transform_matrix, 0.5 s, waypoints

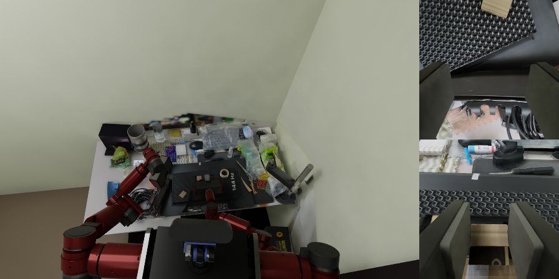R 508 2 86, 83 14 -55, 17 -99 0, 26. L 438 212 158, -6 -20 -98, -97 25 0, 51. Camera -96 -15 1380, 56 1 -83, 5 -100 2
right matrix: 0.538 0.172 0.825 0.508 0.094 -0.985 0.144 0.002 0.838 0.000 -0.546 0.086; gripper: 0.026
left matrix: -0.248 -0.967 -0.058 0.438 -0.946 0.255 -0.200 0.212 0.208 0.005 -0.978 0.158; gripper: 0.051

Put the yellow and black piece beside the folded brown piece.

right matrix: 0.534 0.171 0.828 0.517 0.095 -0.985 0.142 0.010 0.840 0.003 -0.542 0.081; gripper: 0.022
left matrix: -0.247 -0.967 -0.057 0.438 -0.946 0.254 -0.200 0.212 0.208 0.004 -0.978 0.158; gripper: 0.050
